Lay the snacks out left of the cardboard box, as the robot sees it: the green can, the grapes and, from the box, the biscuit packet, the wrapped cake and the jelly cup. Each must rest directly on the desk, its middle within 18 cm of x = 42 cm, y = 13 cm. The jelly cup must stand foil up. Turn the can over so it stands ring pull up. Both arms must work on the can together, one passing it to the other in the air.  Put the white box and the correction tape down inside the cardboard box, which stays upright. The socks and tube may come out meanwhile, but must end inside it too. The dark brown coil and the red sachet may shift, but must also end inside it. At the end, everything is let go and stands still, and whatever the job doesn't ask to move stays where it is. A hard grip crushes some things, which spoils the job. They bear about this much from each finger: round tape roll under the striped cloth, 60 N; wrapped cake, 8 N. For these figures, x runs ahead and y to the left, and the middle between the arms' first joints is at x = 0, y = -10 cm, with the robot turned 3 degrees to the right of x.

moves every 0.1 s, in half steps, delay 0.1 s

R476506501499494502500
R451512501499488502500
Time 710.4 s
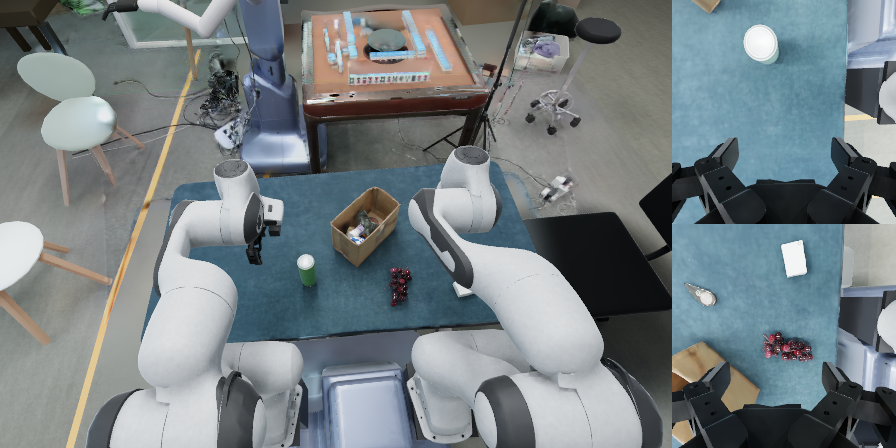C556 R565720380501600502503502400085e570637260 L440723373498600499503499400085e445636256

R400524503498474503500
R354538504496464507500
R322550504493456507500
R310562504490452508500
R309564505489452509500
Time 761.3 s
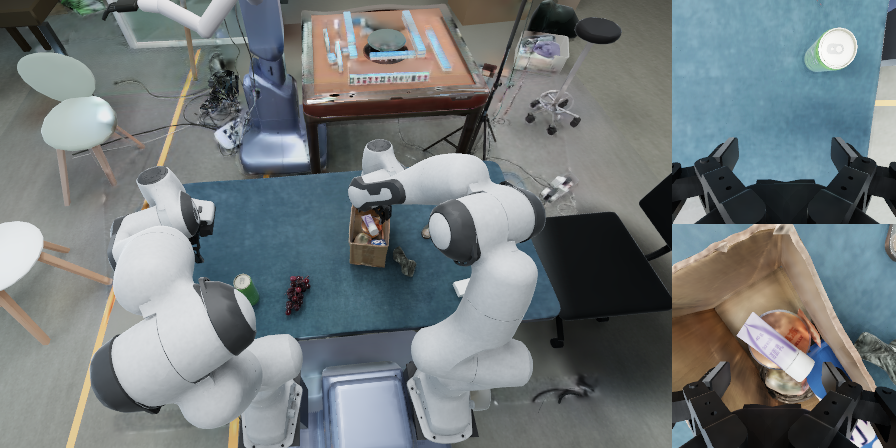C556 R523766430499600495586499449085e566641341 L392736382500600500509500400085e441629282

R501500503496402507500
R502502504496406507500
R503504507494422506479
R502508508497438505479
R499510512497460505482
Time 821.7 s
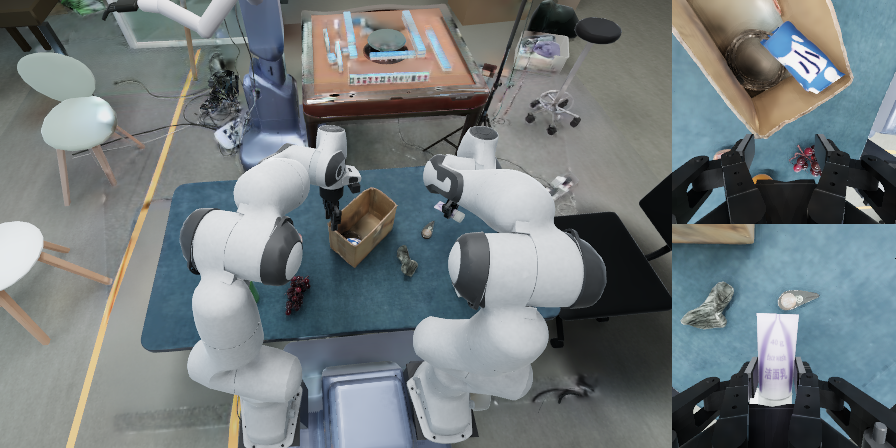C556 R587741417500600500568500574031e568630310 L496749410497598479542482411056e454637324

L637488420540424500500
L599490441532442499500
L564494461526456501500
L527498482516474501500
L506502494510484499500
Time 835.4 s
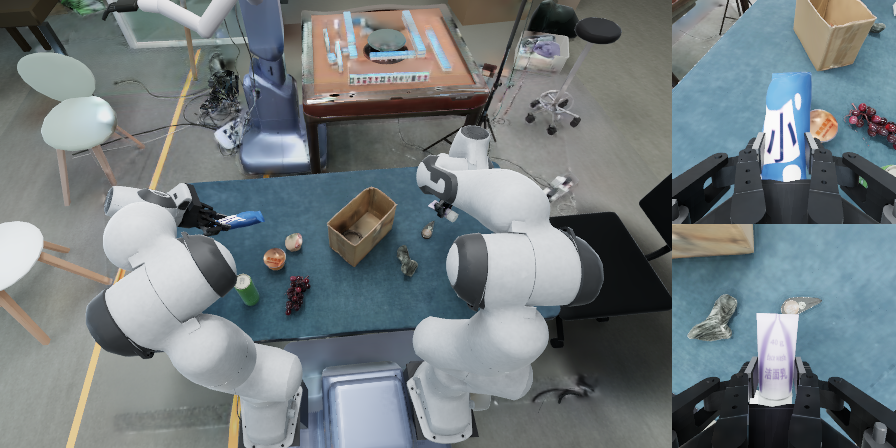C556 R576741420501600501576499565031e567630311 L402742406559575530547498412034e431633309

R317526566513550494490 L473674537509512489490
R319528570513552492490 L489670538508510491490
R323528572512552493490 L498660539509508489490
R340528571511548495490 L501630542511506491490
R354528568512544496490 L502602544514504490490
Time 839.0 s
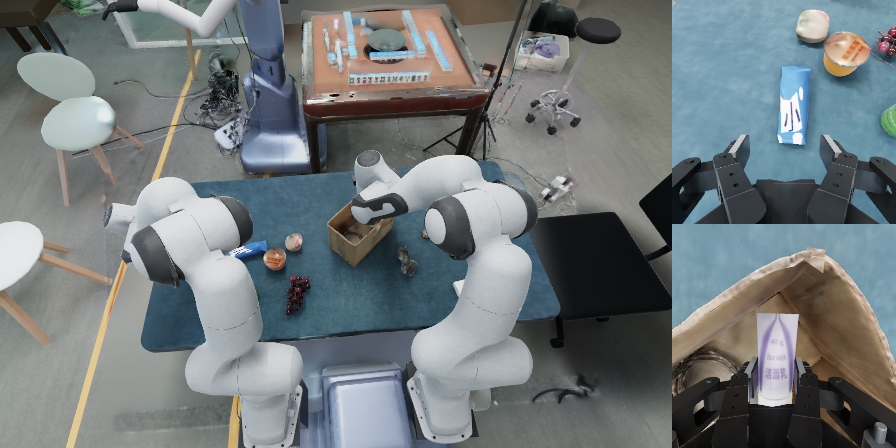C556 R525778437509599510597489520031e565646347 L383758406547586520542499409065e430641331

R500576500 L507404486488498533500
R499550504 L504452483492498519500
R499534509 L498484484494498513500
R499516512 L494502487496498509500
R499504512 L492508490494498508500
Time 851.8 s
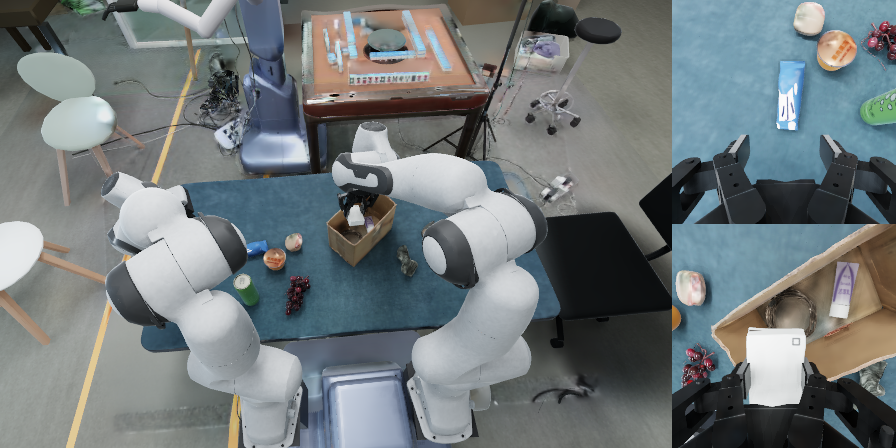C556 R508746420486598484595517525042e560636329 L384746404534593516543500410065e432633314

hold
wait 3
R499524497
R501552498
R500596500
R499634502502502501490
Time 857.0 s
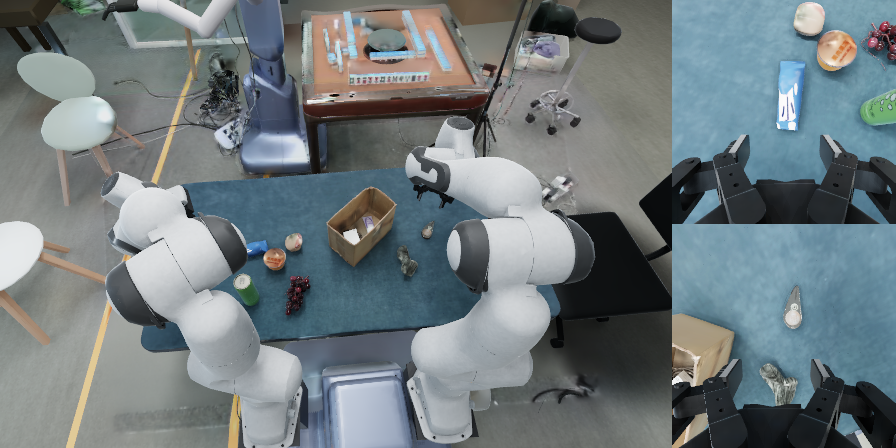C556 R576746429498600501588503453064e570633322 L384746404534592516543500410065e432633314

R531666515496508495500
R511636517496502495500
R506602516
R505560518
R506530516
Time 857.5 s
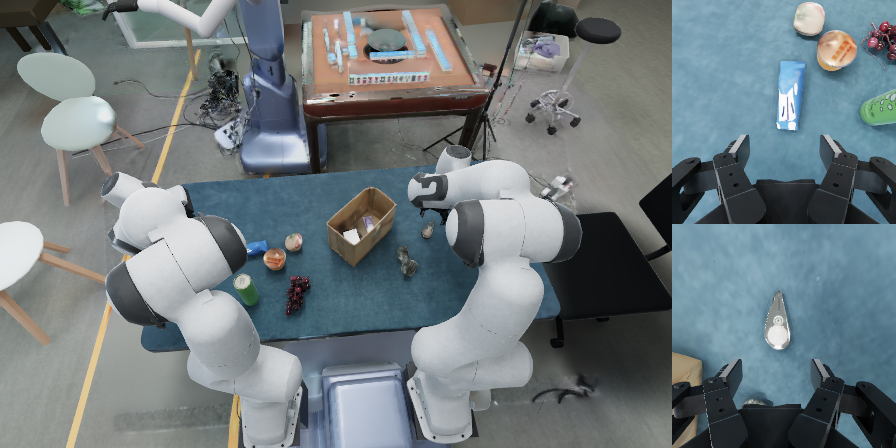C556 R579770429499600500586501449064e573637333 L384746404534592516543500410065e432633314

R506512516
R506508516
R506508516
R504508515
R504508515
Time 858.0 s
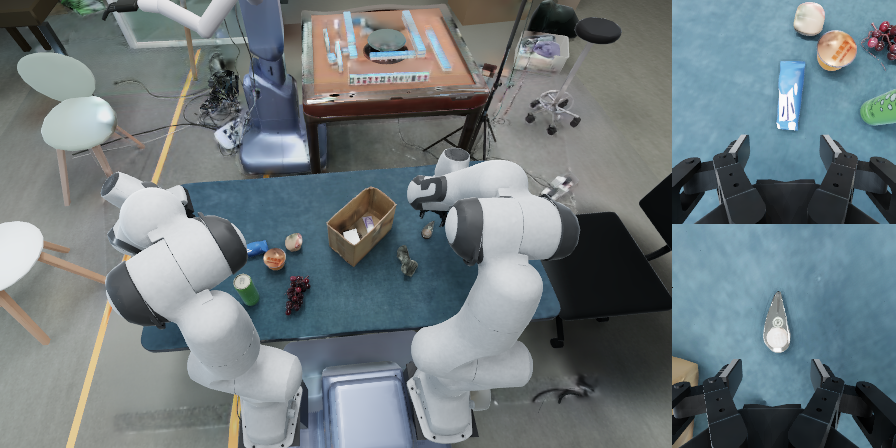C556 R579770429500600501586500449064e573638334 L384746404534592516543500410065e432633314

R503510514
R501510510
R500510507
R499506504
hold
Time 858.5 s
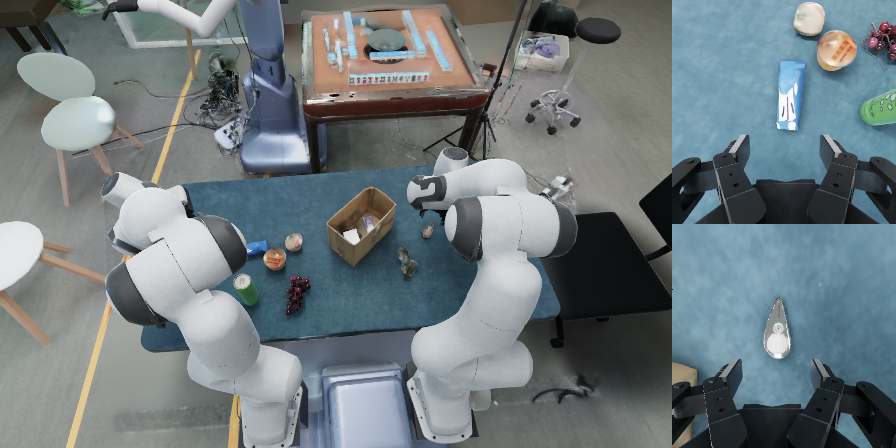C556 R580772431500600500586500450064e573639336 L384746404535592516543500410065e432633314

hold
R498494496
R499494494
R499496494
R499496494
R499496494
R499494494
R498494496
R499514497
R499532497
R501564498500498500500
R500596500
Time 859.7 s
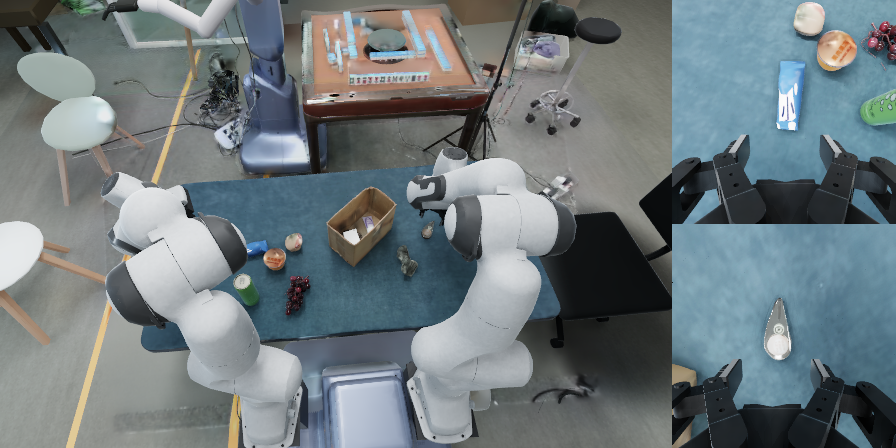C556 R580773431501600499586499450064e574640339 L384746404535592516543500410065e432633314

R501610503
R502614504
R502594504
R504574508
R507544512
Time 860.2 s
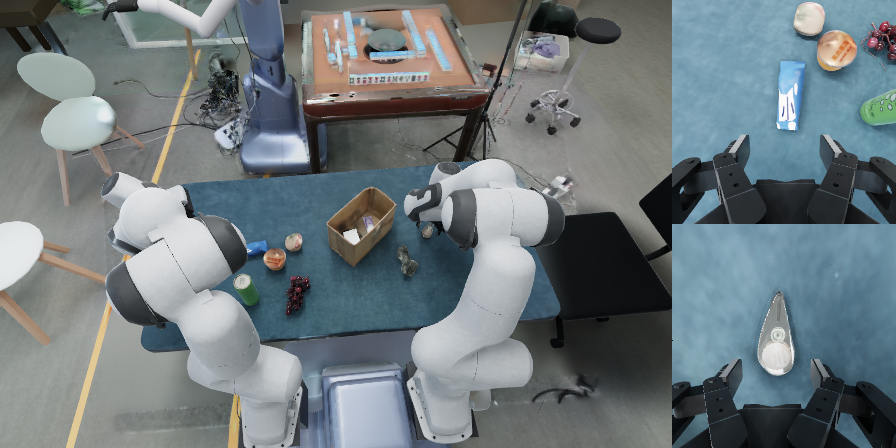C556 R579789429500600498587499450064e575645346 L384746404535592516543500410065e432633314

R507524514
R507514514
R507510514
R507512512
R505512511
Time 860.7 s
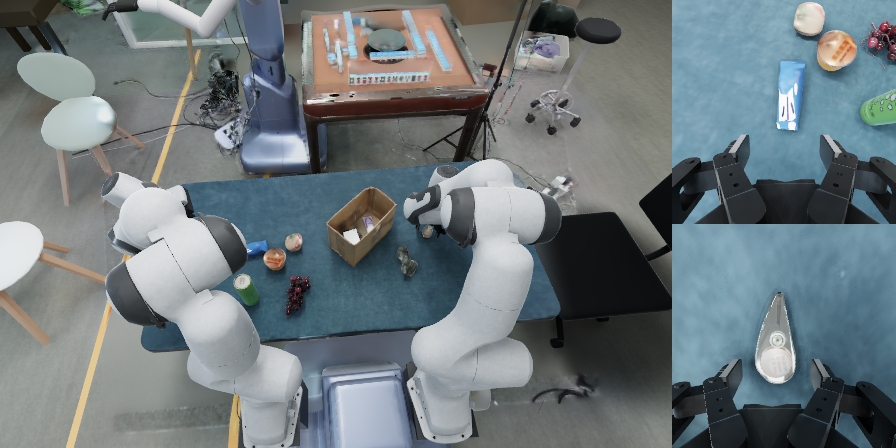C556 R579791430500600499587499450064e575647348 L384746404535592516543500410065e432633314

R503512507502498501460
R501508506500498500460
R501504503500498500460
R502500501500498500460
R500498500500498500463
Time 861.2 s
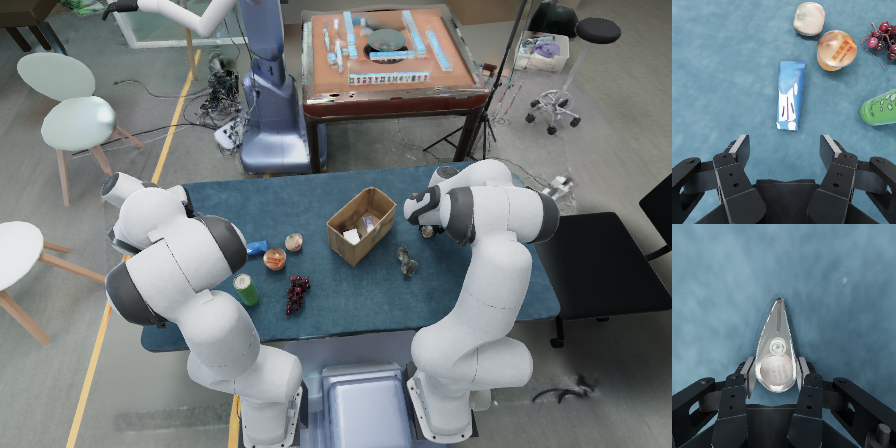C556 R580792431500600500587500450037e575648349 L384746404535592516543500410065e432633314

R499500497500498500463
R499498497500498500463
hold
R499474497
R501450498
R499400497
R500352493
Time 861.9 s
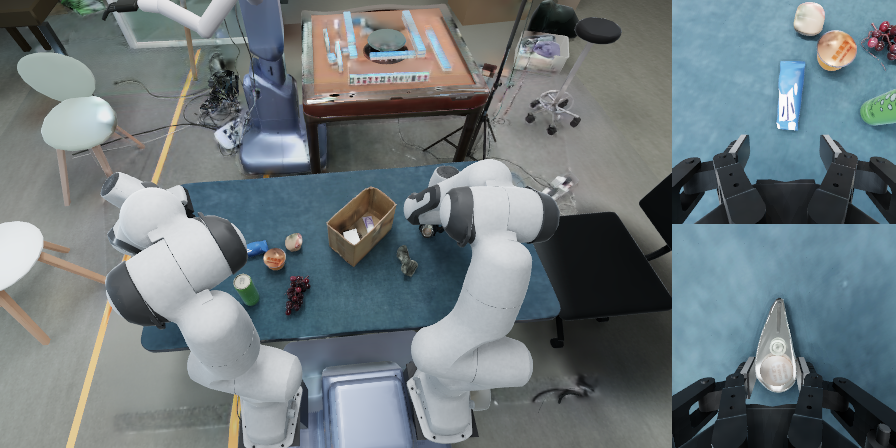C556 R580790432501600500587500451037e575646346 L384746404535592516543500410065e432633314

R492312487499496502490
R482290481498494503490
R448296470497482508490
R420312461498474511490
R377354454496458517490
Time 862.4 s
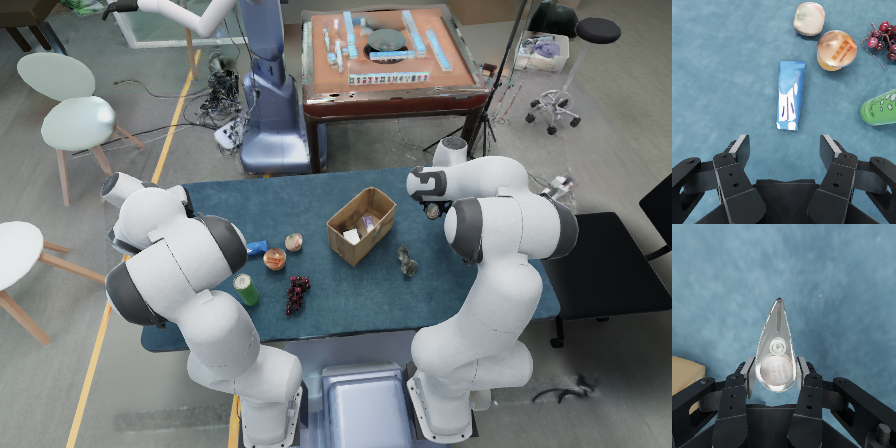C556 R577757433502600500590498457037e571637332 L384746404535592516543500410065e432633314

R350390448495446518490
R327434445492438519490
R319464444491432521490
R316482445491430521490
R317490446491430521490
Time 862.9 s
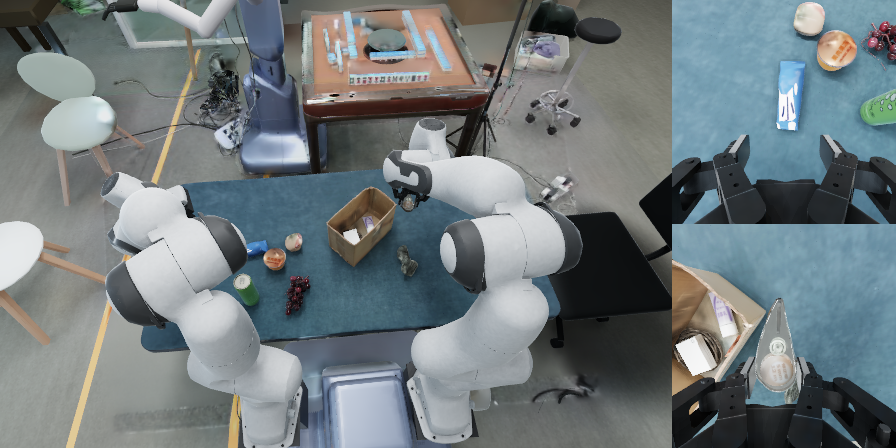C556 R547744427494600496600506495037e566632321 L384746404535592516543500410065e432633314

R324488448491430521490
R327490453489432519490
R351492461489442519490
R370498471491450518490
R412512480490466515490
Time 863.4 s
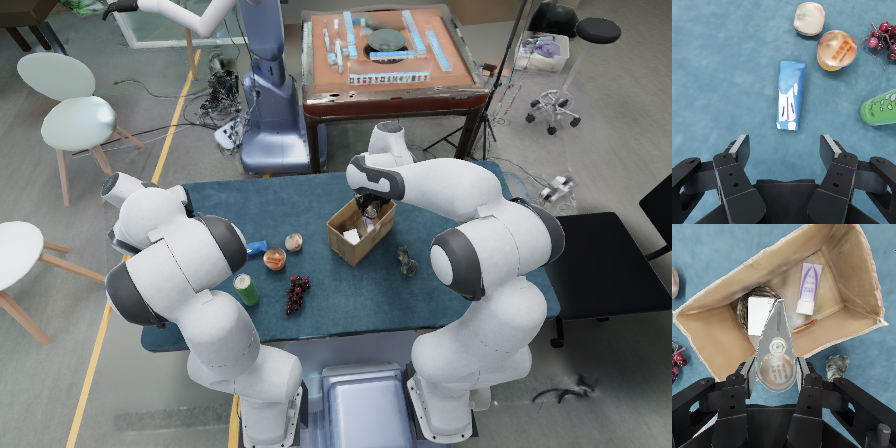C556 R517743419490599490592513536037e561633322 L384746404535592516543500410065e432633314

R446526488491480513490
R471522490491490511490
R483514493492496509490
R484502494494498508490
R486494496497498508490
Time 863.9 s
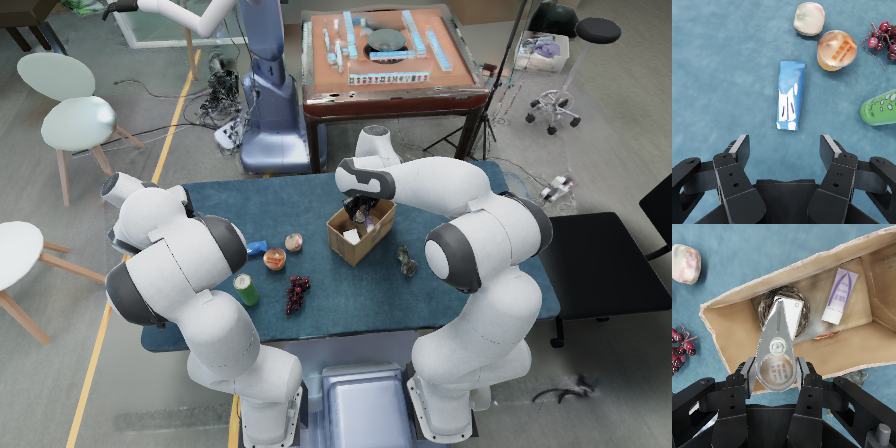C556 R512747418489598486589516543037e560634326 L384746404535592516543500410065e432633314

R486492496497498508490
R487492494497500508490
R490494493496500507490
R493496493
R497498493
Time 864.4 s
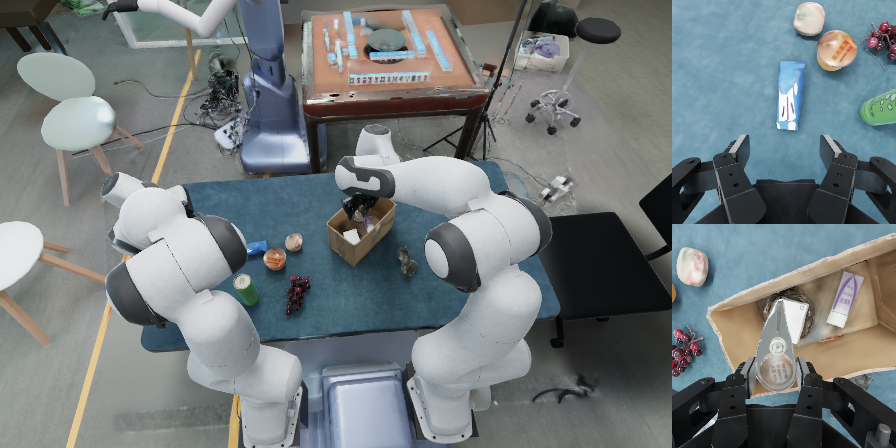C556 R510746418486598485588519544037e560635326 L384746404535592516543500410065e432633314

R501498496
hold
hold
hold
hold
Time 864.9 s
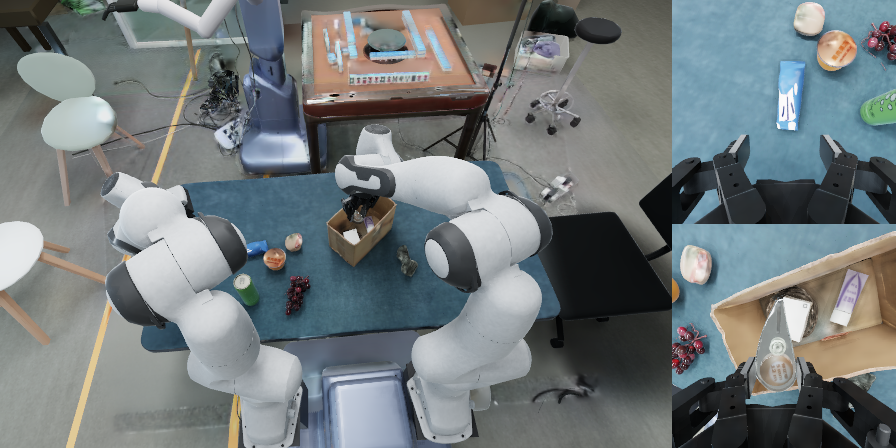C556 R510746418486598484588520543037e560635327 L384746404535592516543500410065e432633314

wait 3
R500522500
R500544500
R500584500
R499620502
R500640500
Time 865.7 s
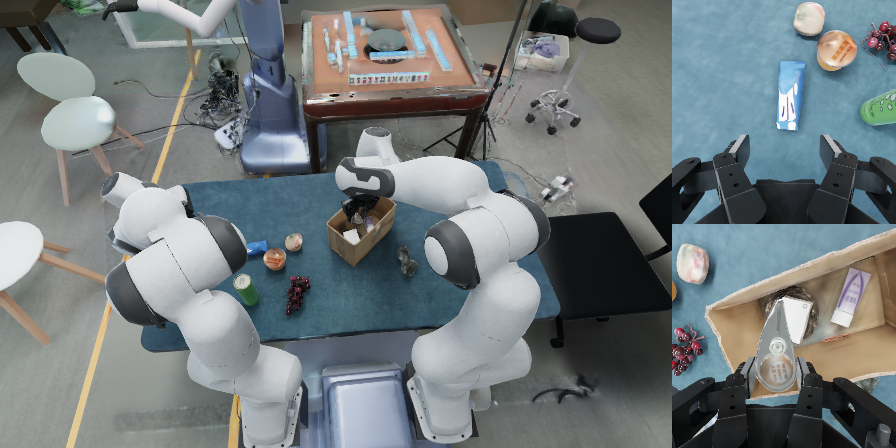C556 R510753418485598484588521543037e560637330 L384746404535592516543500410065e432633314

R503644499
R503622499
R504596501505498496490
R506570502506496494490
R508554503507496493490
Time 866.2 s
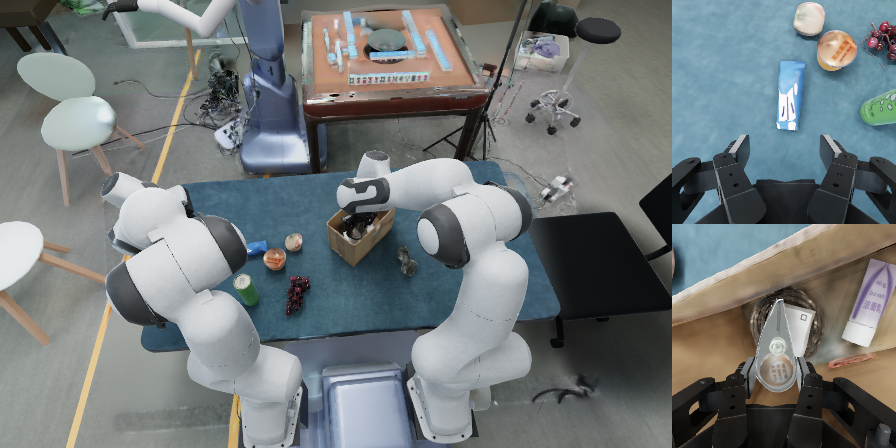C556 R509774417482597482588524541037e560642341 L384746404535592516543500410065e432633314

R509534501507496493490
R509522501507496493490
R509514501507496493490
R509510501507496493490
R510510499507496493516
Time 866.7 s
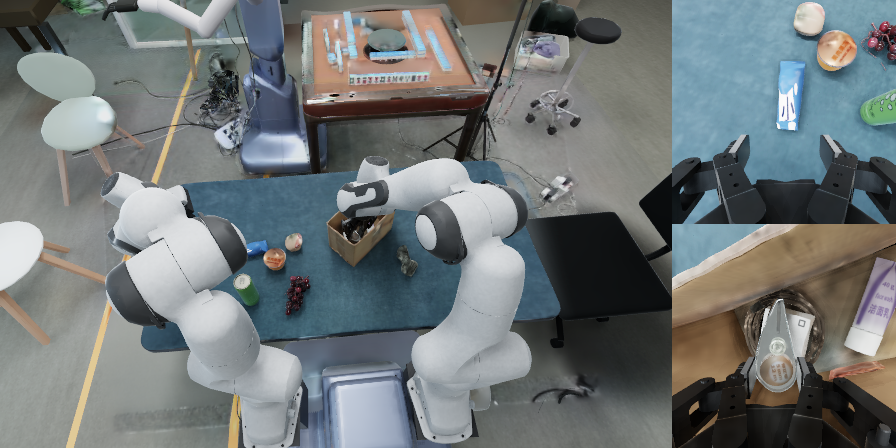C556 R509777418483597483588523542037e559644343 L384746404535592516543500410065e432633314

R508510498504496493516
R507508497503498495516
R504504498502500497510
hold
hold
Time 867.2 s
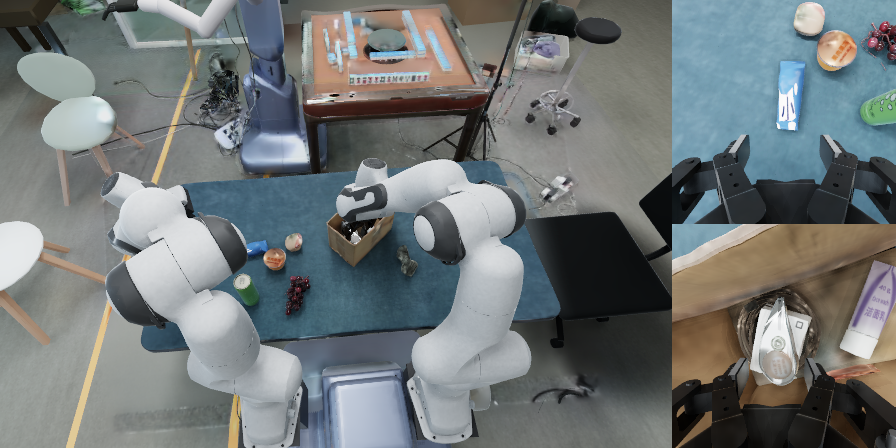C556 R510779418485598485587520545053e559644343 L384746404535592516543500410065e432633314

R501496498
R501496498
R501496498
R501496498
R501496498
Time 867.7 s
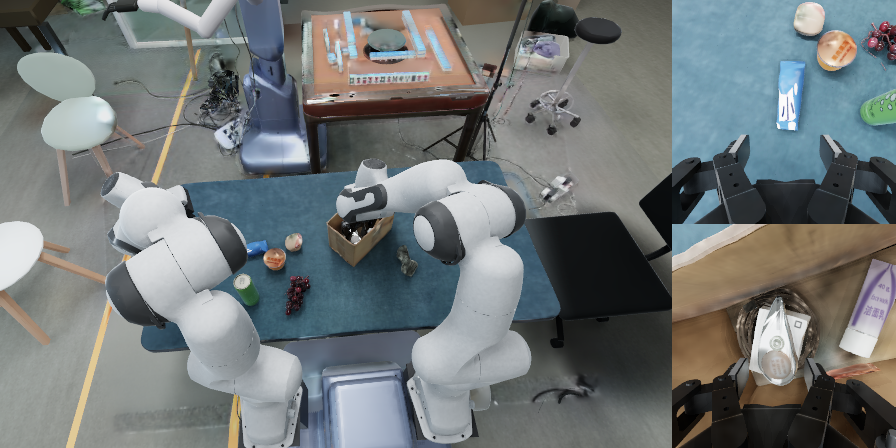C556 R510779418486598485588520544053e559643342 L384746404535592516543500410065e432633314

R501496498
R501496498
R501496498
R501496498
R501470498
R501444498
R501392498
R501348496
R504316493497514501500
R507300493494528501500
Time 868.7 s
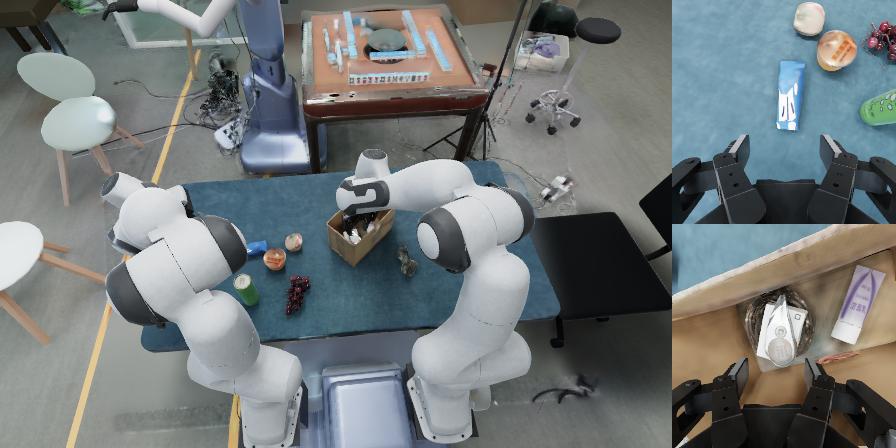C556 R511762418488598486588517544053e560638333 L384746404535592516543500410065e432633314

R518324488493556503500
R524354485492576502500
R532400485491590503500
R534432482489596502500
R535460480488598504500
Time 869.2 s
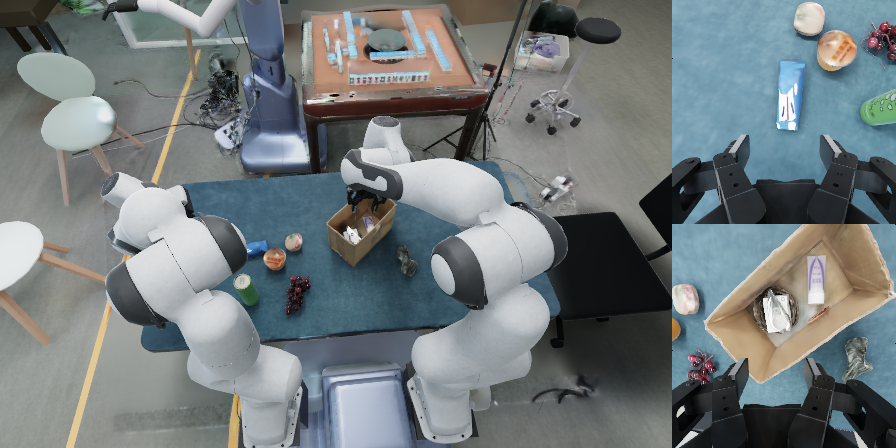C556 R517734417487599492599513499053e561631316 L384746404535592516543500410065e432633314

R535472476489598502500
R534478474489598502500
R533480476491600503500
R533482479492600502500
R535486480493600503500
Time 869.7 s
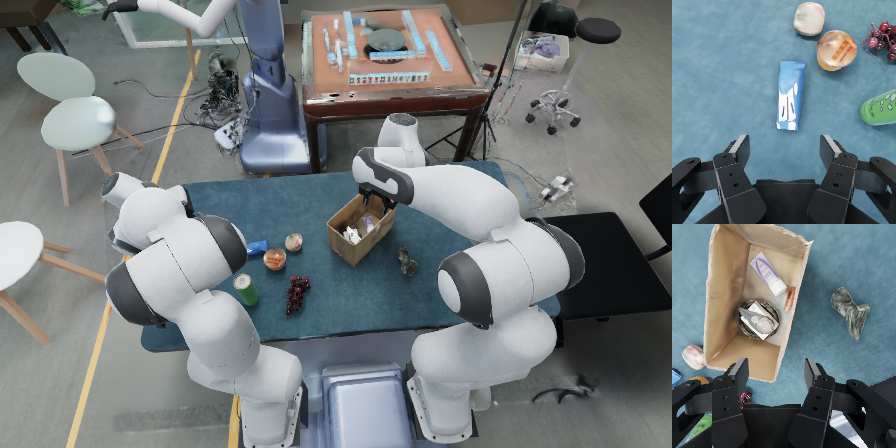C556 R525729414487599495579508439053e563629307 L384746404535592516543500410065e432633314

R537490481494600501500
R538492482494600501500
R539496481494600501500
R539498481496598499500
R538504482496598499500
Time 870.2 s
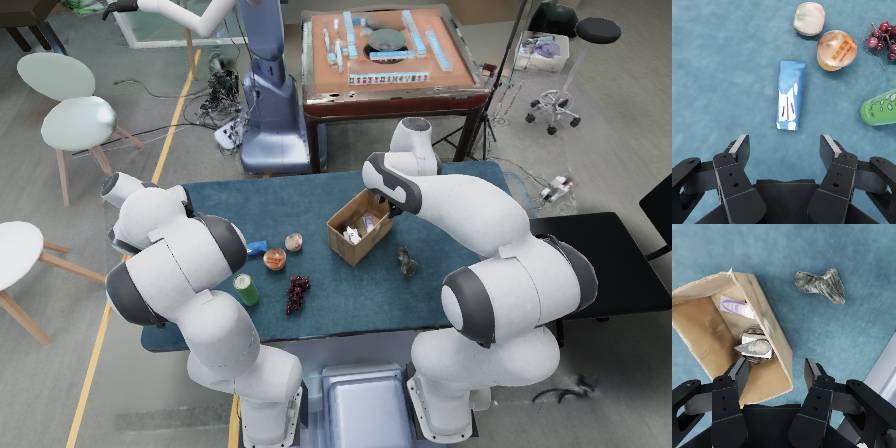C556 R534728412489599500525503403053e563629300 L384746404535592516543500410065e432633314

R538506482495598497500
R540512483495598497500
R542514484494598494500
R543522485494598494512
R545526487494596494512
